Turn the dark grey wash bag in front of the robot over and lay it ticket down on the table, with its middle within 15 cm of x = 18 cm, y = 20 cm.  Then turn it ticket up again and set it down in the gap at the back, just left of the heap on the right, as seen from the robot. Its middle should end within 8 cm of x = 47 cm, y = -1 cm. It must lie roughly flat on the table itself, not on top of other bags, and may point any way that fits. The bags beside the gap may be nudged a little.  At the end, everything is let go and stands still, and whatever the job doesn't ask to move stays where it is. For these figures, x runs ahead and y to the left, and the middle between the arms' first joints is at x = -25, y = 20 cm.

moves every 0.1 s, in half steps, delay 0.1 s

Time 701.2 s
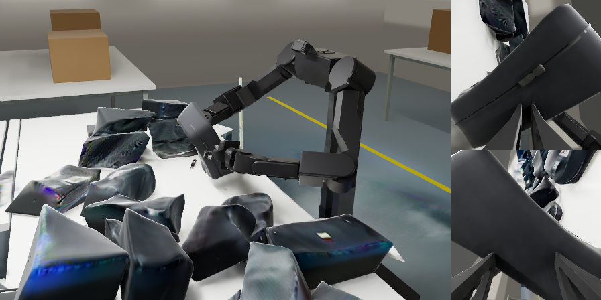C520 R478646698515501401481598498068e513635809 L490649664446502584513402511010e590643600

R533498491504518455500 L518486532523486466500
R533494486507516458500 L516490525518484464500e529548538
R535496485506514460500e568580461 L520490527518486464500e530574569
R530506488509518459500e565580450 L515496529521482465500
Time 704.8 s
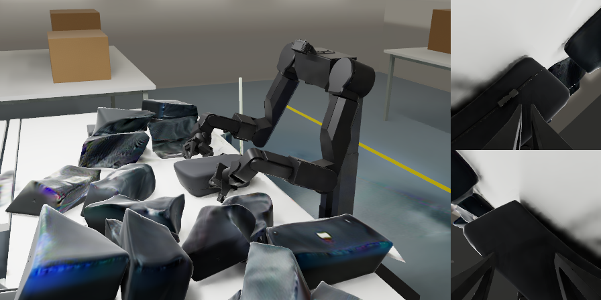C520 R470680700489550414573563527068e534667779 L485681658437550559426439473010e585669637

R498502506
R499502504
hold
R502502488500502500500 L493502502500502500500
R503504474500504500500 L485504505500504500500
R510502461 L484504515
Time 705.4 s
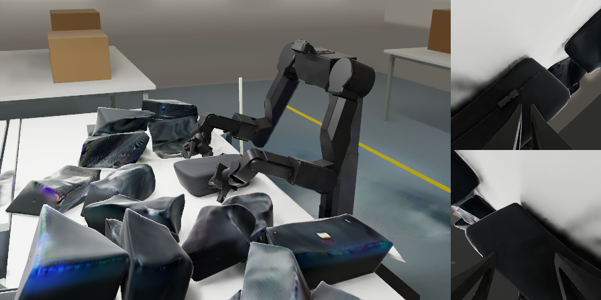C520 R469680700487551415573563526068e534667778 L485682658437550559425439473010e585669637

R517500455 L485498524
R513500471 L489496524
R509500480 L490496526
R509498482 L494494523
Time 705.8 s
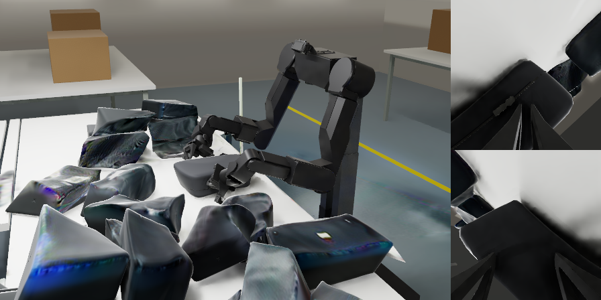C520 R470681695486551415574563525068e535669774 L483683659437552558426439474010e583669637

R511498483 L494496521
R511496483 L494496521
R511496483 L494496521
R511496483 L496496522
R511496483 L496496522
R510496484 L497496520
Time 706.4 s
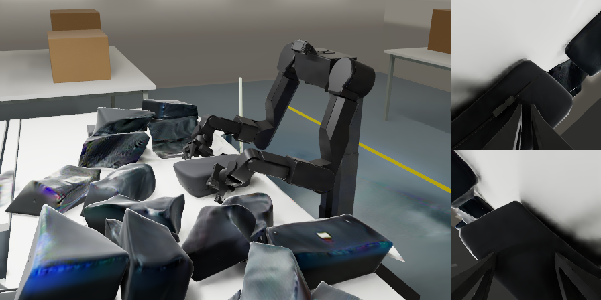C520 R470681696486551415574563525068e535669774 L483683659437552558426439474010e583669637

R510498484 L498496516
R510498484 L498496518
R509498486 L498496518
R509498486 L496496516
R509500486 L496496518
R509500486 L498496518
R509500486 L498496516
R509498486 L498496518
R509498486 L498496518
R509498486 L498496516
R510488484 L497486520
R511478483 L496476522
R511460481 L496456522
R508440479 L495438519502504505500
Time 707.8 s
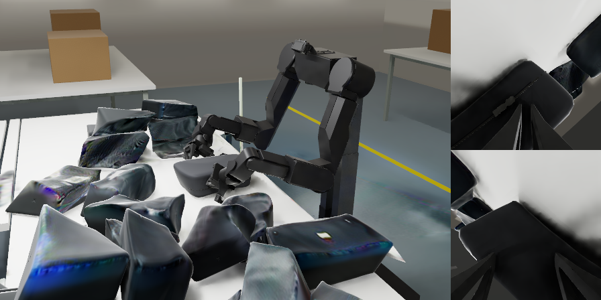C520 R470681696486553416575561525068e535669773 L483683659438554557424441474010e582668638

R503420480488494510500 L491418520503506516500
R503412480483492517500 L490408522503508527500
R514420486478486526500 L501416526503512537500
R519426488472482535500 L511424528504518546500
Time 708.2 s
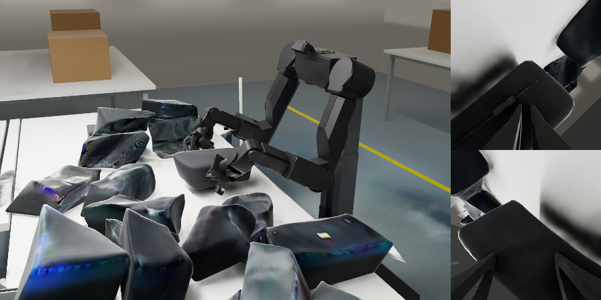C520 R469668695483544412569569521068e535668774 L482670658433547558431432475010e582668636

R532442493473476539500 L522432534501522549500
R546460496475474538500 L532452535498524546500
R546460496477472540500 L535454538495528547500
R546454496476470542500 L533448538493528548500e533504491
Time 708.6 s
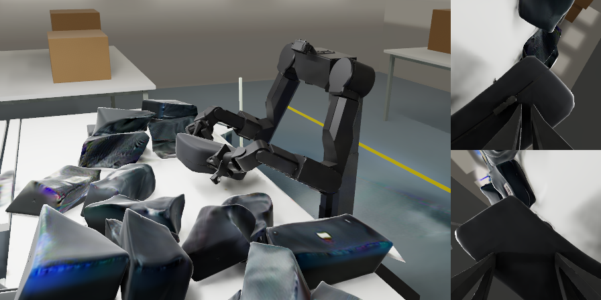C520 R471657696484523404547587514068e537668781 L484659659428525565453413482010e589668632

R544458495480470544500e510498525 L532450535491528548500e525504494
R544462495482470542500e508498518 L530454539493528548500
R543470493483470541500 L530462534487528546500
R541480494485470541500 L527472536484528543500
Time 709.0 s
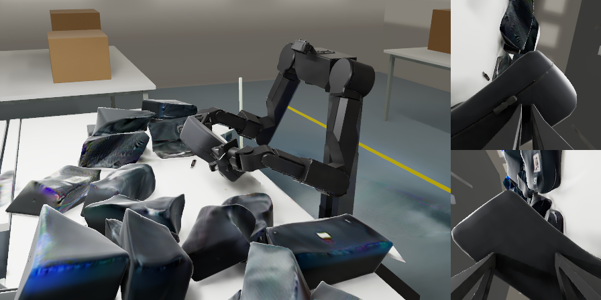C520 R476646697497504400514599503068e538667786 L488649661433505574486401494010e594668629

R533492491489470541500 L522480534483530541500
R532494488490470543500 L519482530483528541500
R524494486492472544500 L510486529480528542500
R516490485493472547500 L507482528478528543500
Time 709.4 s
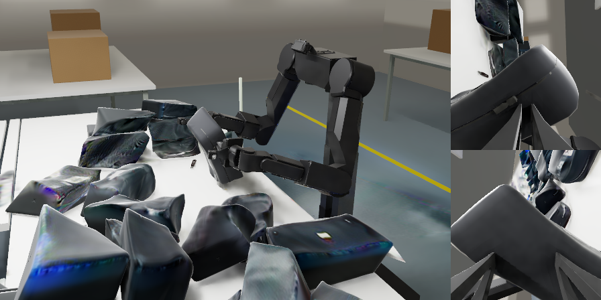C520 R481642699517494402478597490068e536666788 L493644663448496585521403508010e593666626

R511494483497472548500 L501488526474528542500
R509500480497474548500e437462509 L502492524472526541500
R509504482499476549500e435454514 L498496523473524539500e458464463
R512512485505474549500 L499498525471526538500e456458456
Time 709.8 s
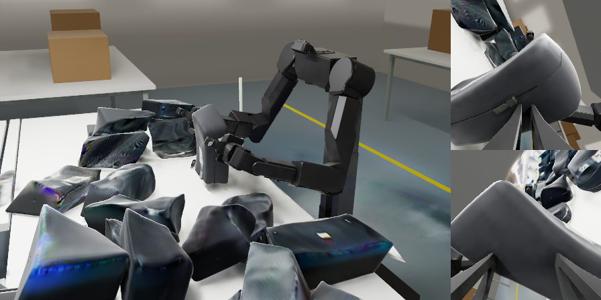C520 R481640699531497405450585481068e529662787 L493642664460499592548414519010e588663623

R509508482503478550500 L502502522465526536500
R509506482503478550500e442456500 L501496522468522540500
R509502482503480550500e442450506 L501492522468520541500e462456465
R509506486508480552500 L499492525466518541500e465448457
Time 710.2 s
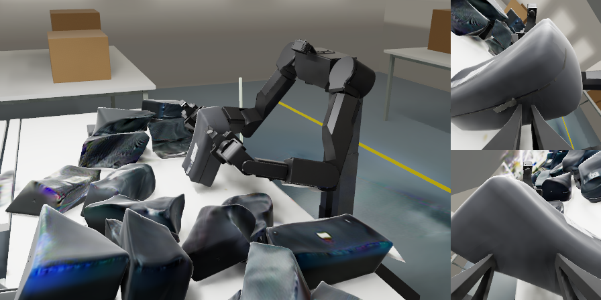C520 R481641699541512410423558473068e519654788 L493643663472513595574440530010e580655615

R512504485508484554500 L504494523460518539500
R512504485506486553500e462460505 L504484525466516541500
R512496485504488553500e464456512 L506484525466516541500e478468479
R510494489508488554500 L506478530465514543500e482468480
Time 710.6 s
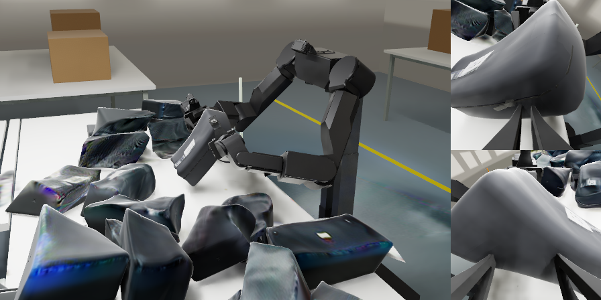C520 R480643699538533414409527469068e513648790 L492645663473534590588471538010e577648609

R517488487505490555500 L511476528461514541500
R517482489503492556500e490486505 L512468530466512545500
R516468487497494550500e492490504 L510466529471510543500
R514472492500494547500 L512464536477510539500
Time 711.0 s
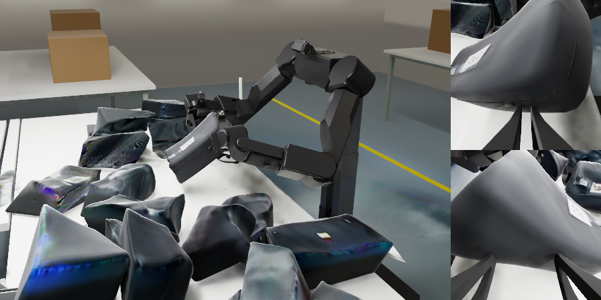C520 R481645698526551418405496468068e511646791 L492646661465553577592504539010e576645607

R513474494498496540500 L511468538484508532500
R516472491493496530500 L513472535490508526500
R520480486494494515500 L513484528496506516500e502508507
R519488488494496504500e500500500 L510486529503506510500
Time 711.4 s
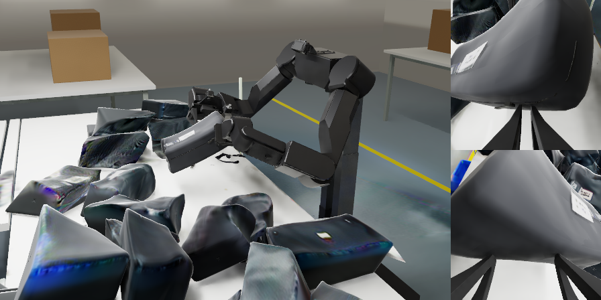C520 R480643699514557419408477468068e511646791 L492643662457556571590523537010e576647609

R517490487494496500500 L513486528502508505500
R519490490496494500500 L512488530502508505500
R518492492497494501500 L512488530502510505500
R518492492497494501500 L512488530502510505500
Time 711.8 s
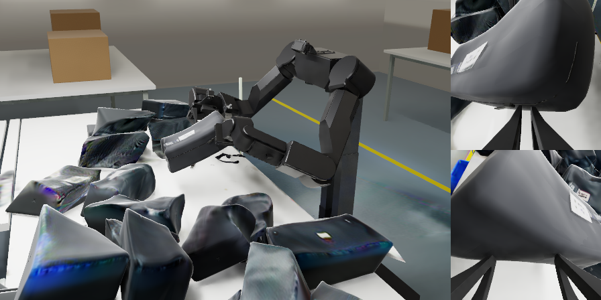C520 R480643699513556418408476469068e511646791 L492643662456556570590523538010e576647609

R518492492497494501500 L510488529502508505500
R518492492497494501500 L512490530502508505500
R518492492497494501500 L512488530502508505500
R518492492497494501500 L510488529504508506500
R518492492497494501500 L510488529504508506500
R518492492497494501500 L510488529504508506500
R518492492497494501500 L510488529504508506500
R517494494494494511500 L509488533500508513500
R517494495493494519500 L508488535496508522500
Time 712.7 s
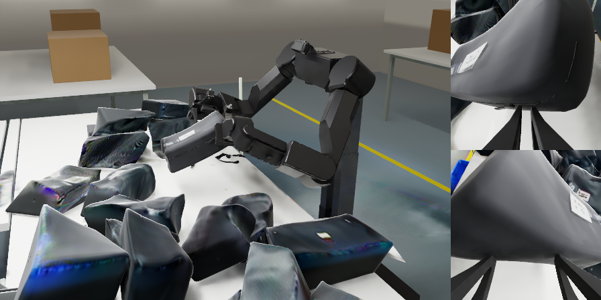C520 R480643699513556418408475468068e512647791 L492643662456557570590524537010e576648609

R511492504492498527500 L502488548491506531500
R505494508492498533500 L498490551486504538500
R496496522494504538500 L488488566482504542500
R489498530497508542500e541540492 L481488576481504546500e484556596
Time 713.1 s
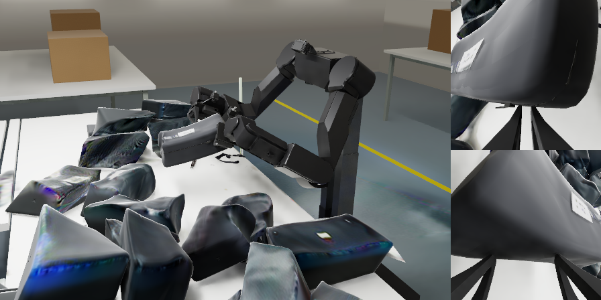C520 R477645703497559419417454469068e517652789 L489647665443558558581549531010e574655620

R475504544502516541500e546540491 L462488591481504546500e473546601
R468506552506520541500 L458490597478506543500
R453514551509528533500 L438496599482504538500
R450518548511532528500e532514518 L433512595479508535500e466476489
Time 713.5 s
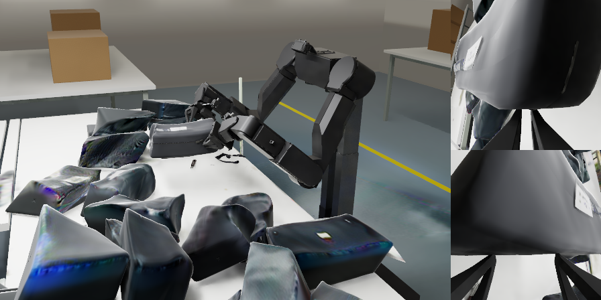C520 R465650716466561429427435478068e524658788 L475649676425549544562575522010e569661633

R443526534514532520500e510492538 L422536580479510522500e449464488
R439536527519528513500 L409552567481510512500
R425546513519522507500 L401566555489510502500
R416550503512520502500e461466513 L398568552494510500500
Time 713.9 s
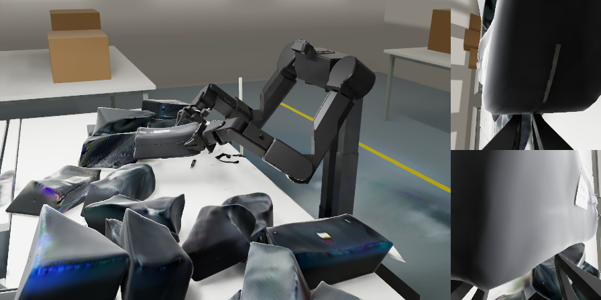C520 R450659725443564449430429489068e525658791 L456658684419544538551585510010e559654633

R408550494508512496500e444456507 L396566540497512497500
R405554493507506494500 L397570541502514490500
R416558486503502486500 L415574535504510484500
R429564484502498482500 L433578533504508478500
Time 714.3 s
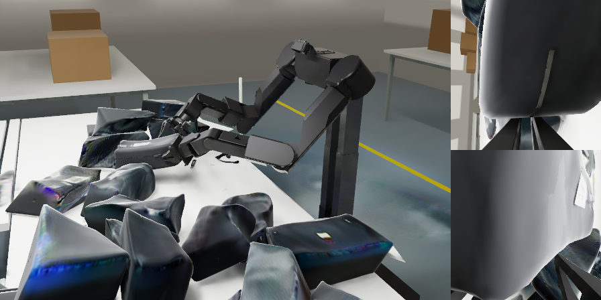C520 R434669725441568457427432493068e518653792 L437668684421546540553585506010e547645637

R456558486501496485500 L462568533504506482500
R477552487502498490500 L486564533503504486500
R496538488 L499544536504506495500
R501526485 L505534532503506497500
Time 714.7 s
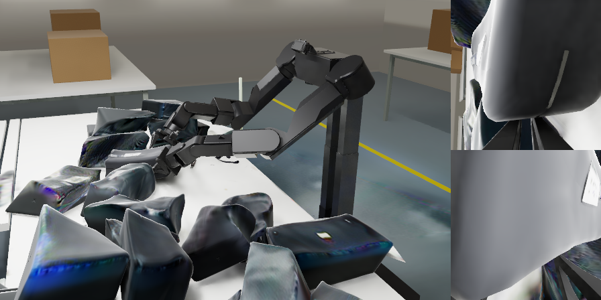C520 R426683726447575459421440492068e512647789 L430682685426554541561579507010e536636644

R500506483497494501500 L504516525504506500500
R500504487 L504506525504504500500e492490505
R500498489 L504498525e492492504
R502494488 L506498525499508502500
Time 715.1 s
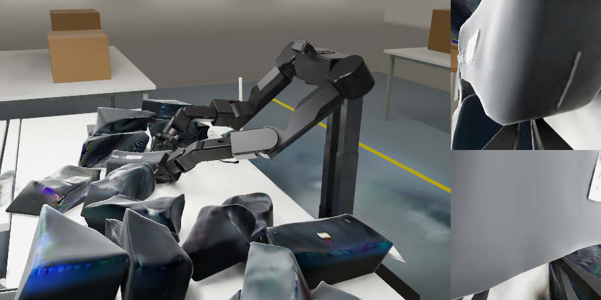C520 R426685726448574458421440491068e512647789 L430685685426554541561578508010e535635645

R502490488 L504494525501506503500
R502490488 L504494525504506501500
R502490488 L504494525504506501500
R502490488 L504494525504506501500
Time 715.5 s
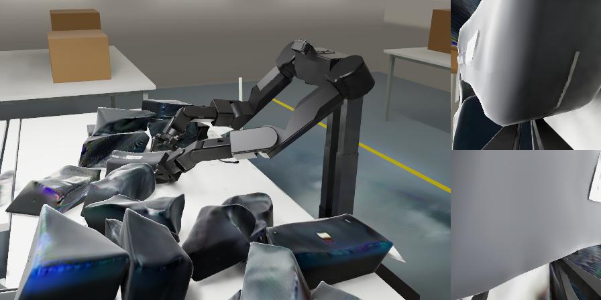C520 R426686726448574458421440491068e511647789 L430685685426554541561579507010e535634645

R502490490 L502494522
R502490490 L502494522
R502490490 L502494522
R502490490 L502494522
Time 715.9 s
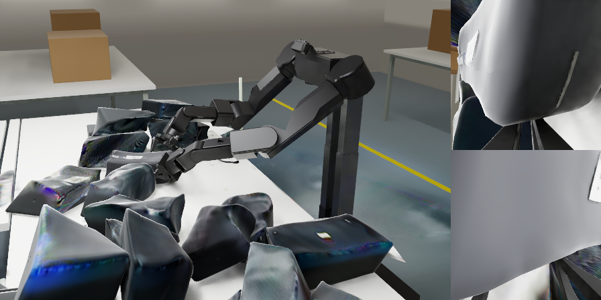C520 R426686726448574458421440491068e511647789 L430685685426554541561579507010e535634645

R502490490 L502494522
R502490490 L502494522
R502490490 L502494522
R500490504 L504494506
R498490518 L506494489
R497488526 L506492479
R494488534 L505490470
R495474530 L504478472
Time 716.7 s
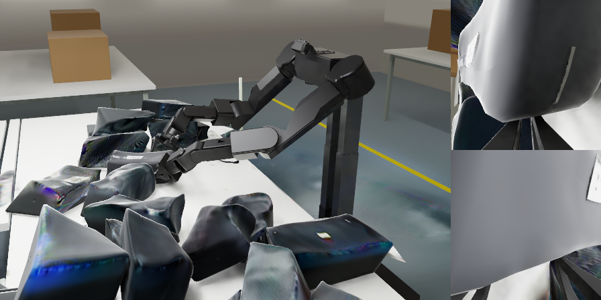C520 R427685725449573455421440491068e511647790 L431684684428553544562579506010e536634643

R496464533 L503466480
R506430530 L516438480
R515404533500504504500 L528414481
R537384537498504510532 L554390486502498507540
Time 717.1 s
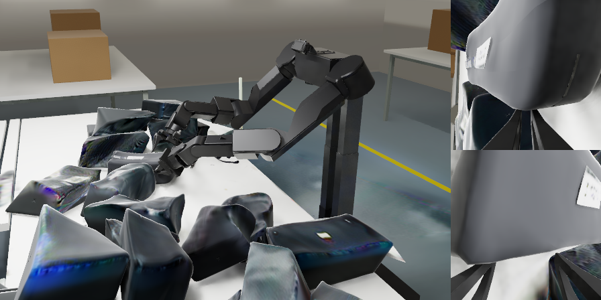C520 R430678726452575455419442489068e512647791 L434678684429556544564577505010e538635639

R566390541499504508532 L573382493501498509540
R581412534498504506520 L585396506502502511540e562538448
R579426516495504507500e544536503 L584414510503502510540e554536462
R557450506493502506500e528510529 L562442499500500506540
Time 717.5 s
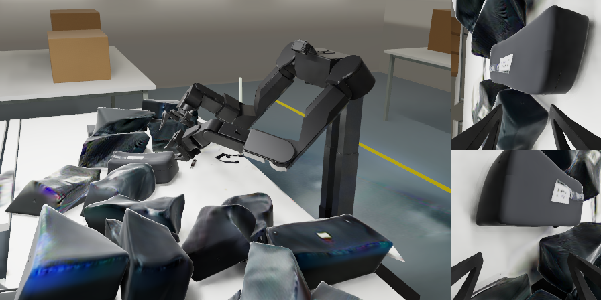C520 R444659730450574455420441491099e519653791 L448661685429555543563577506063e547642630

R535482532509502505500 L541460492502500507529
R512498536508504501500 L519482484500498504514
R502500524506504502500e504490529 L506494477
R499502521e503490527 L501500475
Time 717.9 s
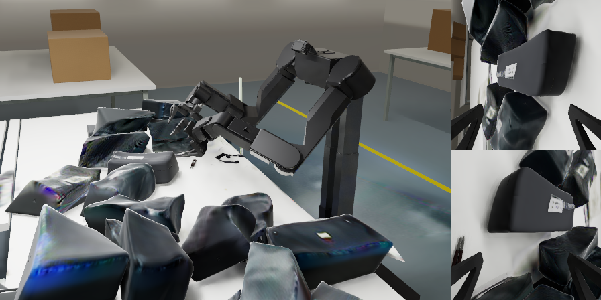C520 R450654730449572454421439492099e522655792 L455654688428553545561579505099e552645628

R499506525506500500500 L500502477
R500506523 L500500477
R497506525506502500500 L500502477
R498504518 L501502481
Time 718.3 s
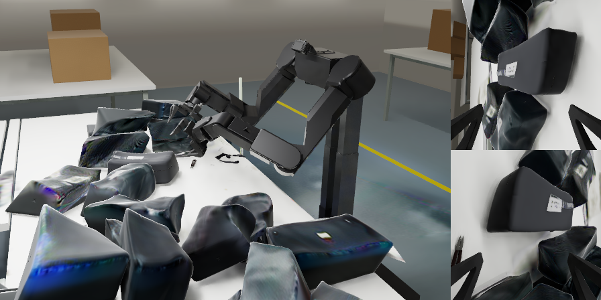C520 R450654732448573455421439491099e521654794 L455654686427553544561579506099e552645628

R499502508 L501502492
R501502503
hold
hold
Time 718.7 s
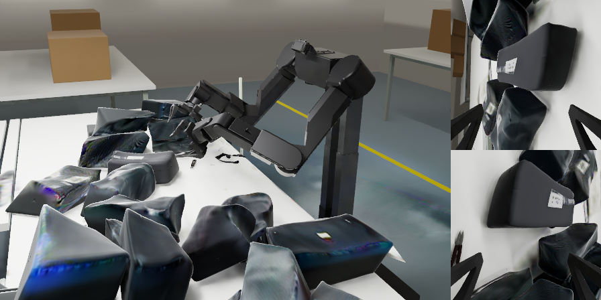C520 R450654732448573456421439491099e522654795 L455655685427553544561579506099e553645627

hold
hold
hold
hold
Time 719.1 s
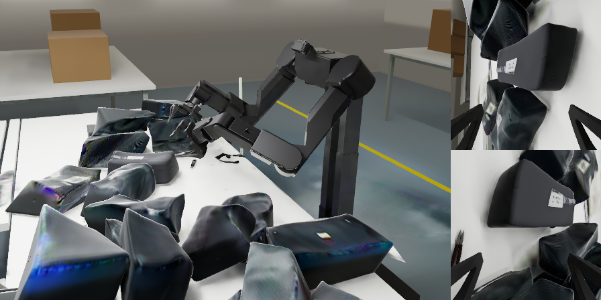C520 R450654733448573456421439491099e522654796 L455655685427553544561579506099e553645627

hold
hold
hold
hold
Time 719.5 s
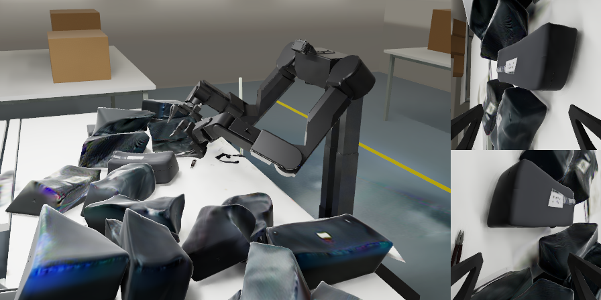C520 R450654733448573456421439491099e522654796 L455655685427553544561579506099e553645627

hold
hold
hold
hold
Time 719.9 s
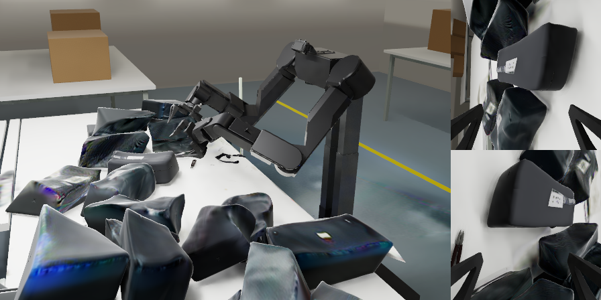C520 R450654733448573456421439491099e522654796 L455655685427553544561579506099e553645627

done
